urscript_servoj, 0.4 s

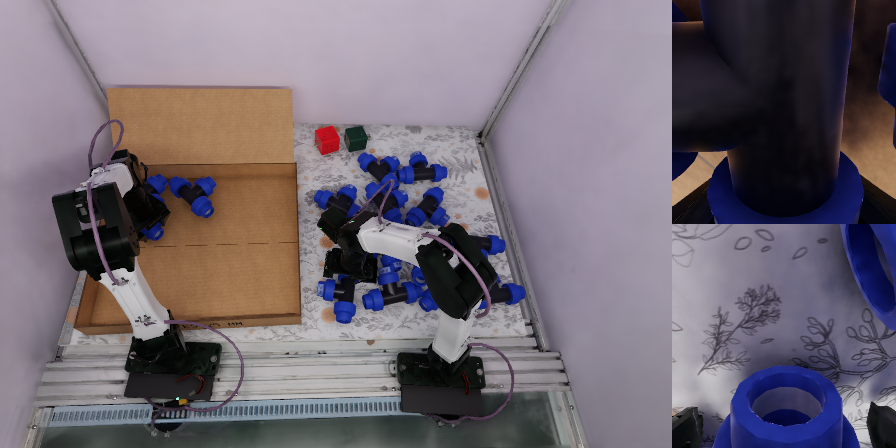R joints 45 105 63 -49 0 49, 220 -86 24, -1 -1 -100, -7 -100 1, 80. L joints 21 109 71 -52 -1 -35, 312 431 33, -1 2 -100, 83 -55 -2, 55. Camera -182 3 989, 50 -5 -87, 3 -100 7
servoj([0.7910, 1.8344, 1.1064, -0.8488, 0.0004, 0.8572]) # right
rq_move(36) # right
servoj([0.3667, 1.9093, 1.2476, -0.9052, -0.0238, -0.6106]) # left
rq_move(105) # left

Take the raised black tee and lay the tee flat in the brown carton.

rq_move(145) # right
servoj([0.3653, 1.9041, 1.2449, -0.9074, -0.0247, -0.6041]) # left
rq_move(62) # left
